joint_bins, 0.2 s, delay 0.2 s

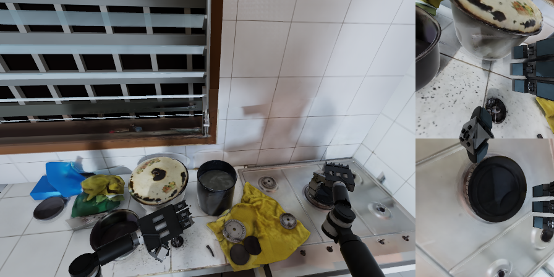R joints 108 -71 -68 -57 99 -18 -104, 636 -540 61, -18 1 -98, -43 90 8, 114, tips -111 -41 144, -162 -174 130, -137 -197 129, -109 -214 121. L joints -65 -94 -111 100 -90 -56 -42, 418 138 68, 33 30 -89, 91 -36 22, 67, tips -110 58 136, -127 135 137, -100 152 137, -75 171 129. Torso joints 137. Base. Camera 39 2 823, 79 0 -61, 1 -100 1

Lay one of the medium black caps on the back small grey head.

130 123 133 121 145 129 104 255 128 128 128 128 128 128 128 128 128 128 128 128 128 128 128 128 128 128 128 147 128 128 128 128 128 128 128 128 128 128 128 128 128 128 128 128
